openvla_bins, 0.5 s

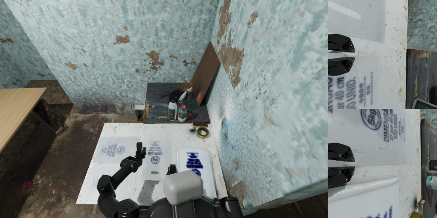R 67 521 1317, 1 -14 99, 100 1 -1, 9. L -202 378 1430, 1 -15 99, 100 1 -1, 9. Camera 1353, 0 -67 -75

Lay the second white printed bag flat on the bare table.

127 130 131 128 128 128 0 127 130 131 128 128 128 0
